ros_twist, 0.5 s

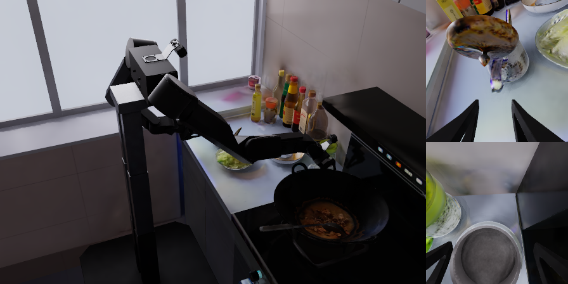R 793 -231 81, 67 -8 -74, -10 -100 2, 97. L 357 208 89, 88 5 -47, -13 -93 -35, 39. Base. Camera -254 -1466 1246, 31 76 -56, 92 -38 0

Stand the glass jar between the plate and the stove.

right_twist: {linear: {x: 0.000, y: 0.014, z: -0.001}, angular: {x: 0.02, y: 0.00, z: 0.01}}
right_gripper: {position: 0.098}
left_twist: {linear: {x: 0.000, y: 0.000, z: 0.000}, angular: {x: 0.00, y: 0.00, z: 0.00}}
left_gripper: {position: 0.040}
cmd_vel: {linear: {x: 0.000, y: 0.000}, angular: {z: 0.000}}
